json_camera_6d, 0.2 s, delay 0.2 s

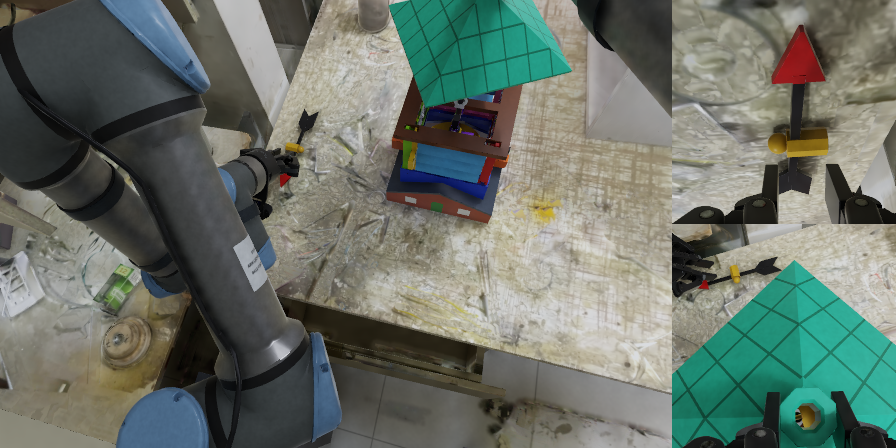R 192 -312 556, -31 11 95, 55 -79 27, 27. L -117 -155 987, 28 -35 89, -94 -27 19, 26. Camera 885, -13 -40 -91
{"right": {"position": [0.192, -0.312, 0.556], "rotation": [-0.778, -0.602, -0.181, 0.549, -0.791, 0.270], "gripper": 0.027}, "left": {"position": [-0.117, -0.155, 0.987], "rotation": [-0.176, 0.896, 0.408, -0.944, -0.270, 0.188], "gripper": 0.026}}

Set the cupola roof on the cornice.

{"right": {"position": [0.194, -0.304, 0.576], "rotation": [-0.780, -0.600, -0.181, 0.547, -0.793, 0.269], "gripper": 0.000}, "left": {"position": [-0.117, -0.155, 0.987], "rotation": [-0.174, 0.896, 0.408, -0.944, -0.270, 0.189], "gripper": 0.026}}
